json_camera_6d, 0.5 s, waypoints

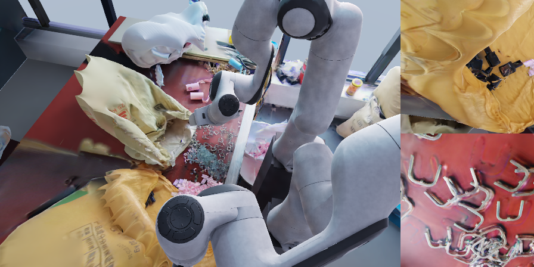R 47 -58 1166, -16 12 98, -97 18 -18, 0. L -28 276 643, 0 54 84, 19 -83 53, 78. Camera 1002, 0 -54 -84
{"right": {"position": [0.047, -0.058, 1.166], "rotation": [0.193, 0.977, -0.087, -0.968, 0.175, -0.179], "gripper": 0.000}, "left": {"position": [-0.028, 0.276, 0.643], "rotation": [-0.983, -0.156, 0.102, 0.186, -0.829, 0.528], "gripper": 0.078}}

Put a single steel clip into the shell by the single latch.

{"right": {"position": [0.116, -0.143, 1.169], "rotation": [-0.340, 0.892, -0.298, -0.940, -0.311, 0.143], "gripper": 0.000}, "left": {"position": [-0.027, 0.276, 0.643], "rotation": [-0.982, -0.156, 0.103, 0.187, -0.828, 0.528], "gripper": 0.078}}
